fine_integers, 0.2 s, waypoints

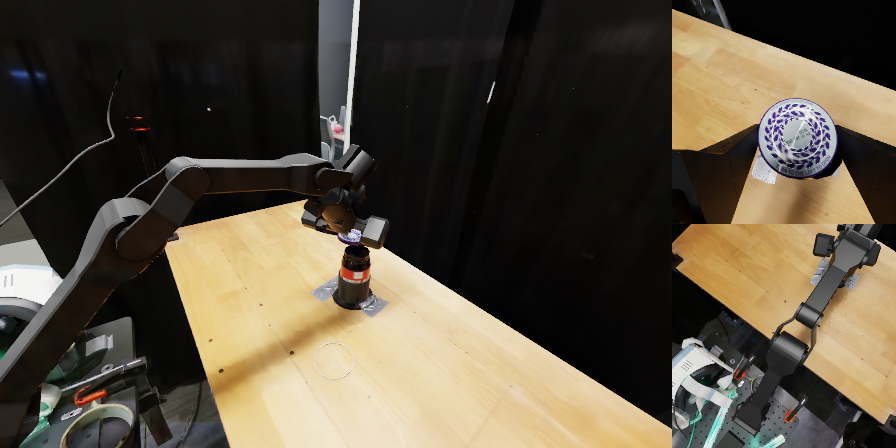R 589 130 164, 55 33 -76, 50 -87 -2, 61. Camera 248 -321 485, 49 74 -46, 85 -53 4
58873,12973,16434,-26880,-7081,-9766,6140

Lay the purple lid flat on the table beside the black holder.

55906,21896,14970,-27265,-6484,-9805,2090
